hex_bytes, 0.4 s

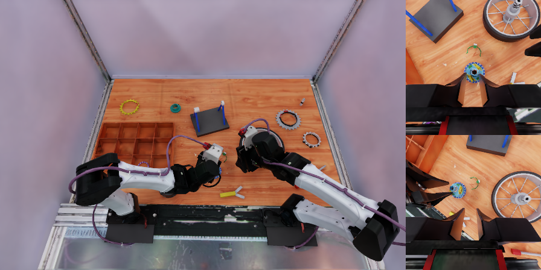R 134 809 365, -50 69 53, 80 15 58, 31. L 18 866 365, 42 56 72, 86 3 -52, 34. Camera 936, -2 86 51, 100 2 0

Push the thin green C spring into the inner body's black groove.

8608619316FB629AF2A977E67FF80E8058077F59BA
